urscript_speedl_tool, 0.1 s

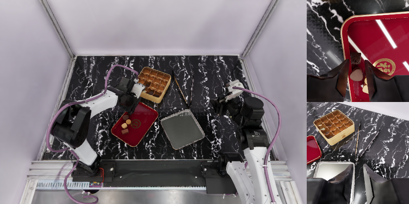R 263 691 432, -41 25 88, 91 0 42, 22. L -124 891 496, 25 90 37, 81 1 -59, 30. Camera 938, 0 86 52, 100 0 0

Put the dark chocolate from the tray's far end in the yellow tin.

speedl(in_tool([0.000, 0.000, 0.000, 0.00, 0.00, 0.00]), a=5) # right
rq_move(191) # right
speedl(in_tool([-0.009, 0.004, 0.012, 0.03, -0.05, 0.00]), a=5) # left
rq_move(166) # left
